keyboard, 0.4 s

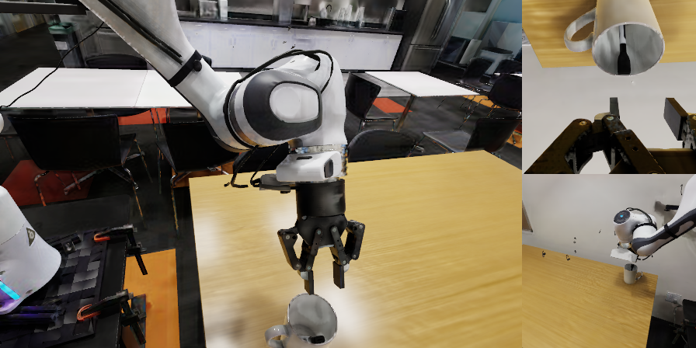R 134 367 226, 14 84 -53, 97 -1 23, 48. Camera 578, 5 58 81, 100 -9 0

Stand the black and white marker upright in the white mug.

> a1 r5 w2 i2 z2
